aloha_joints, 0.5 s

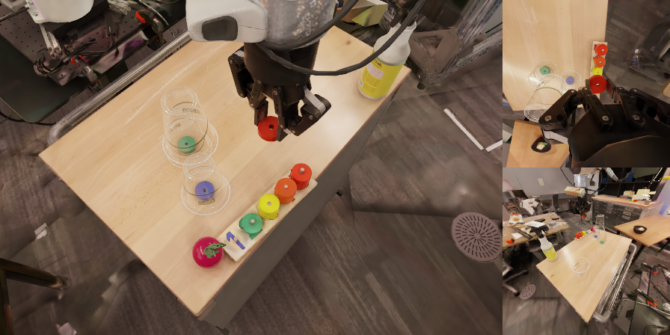R joints 17 42 -32 -67 21 106 77, 744 -50 215, 1 -2 -100, 100 1 1, 36. Camera 897 -267 601, -30 34 -89, 74 67 1
[0.292, 0.728, -0.552, -1.176, 0.361, 1.856, 1.345, 0.42]

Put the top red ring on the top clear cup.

[0.372, 0.387, -0.605, -1.594, 0.243, 1.931, 1.223, 0.29]
